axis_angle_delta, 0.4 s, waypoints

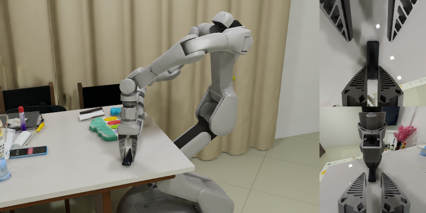R 529 97 78, 38 78 -49, 90 -44 0, 57. L 577 206 18, 10 20 -97, -90 44 0, 39. Camera 969 1680 827, -33 -88 -34, -94 35 0

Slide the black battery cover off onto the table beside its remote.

right position: 1.1 3.4 -5.2; rotation: -0.11 0.60 0.79 0.4; gripper: 5.7
left position: 0.0 -0.1 0.0; rotation: -0.91 -0.41 -0.01 0.2; gripper: 3.2
